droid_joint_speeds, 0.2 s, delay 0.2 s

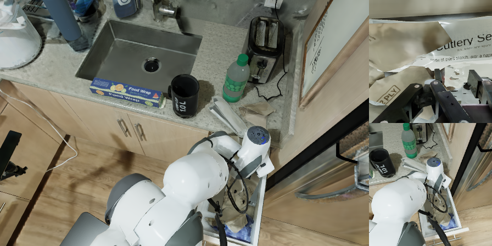R joints -5 50 -15 -92 6 145 61, 663 -233 -105, 2 -13 -99, 99 15 0, 40. Camera 274 -125 942, 39 20 -90, 46 -89 0

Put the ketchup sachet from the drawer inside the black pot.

[0.02, -0.02, -0.01, -0.01, -0.01, -0.02, 0.02, 1.00]
